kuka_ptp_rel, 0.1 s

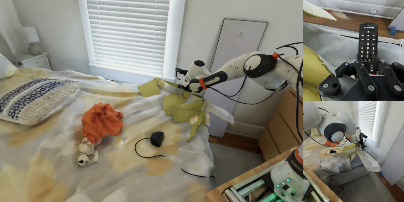R joints -22 81 28 -56 -52 151 -132, 848 -69 42, 42 -6 -91, -46 -88 -15, 33. Camera -68 646 712, 75 -35 -56, -40 -91 4

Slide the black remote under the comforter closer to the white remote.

PTP_REL {A1 0.19, A2 0.58, A3 -0.93, A4 0.68, A5 -0.60, A6 2.08, A7 1.10}
GRIP(62.1)
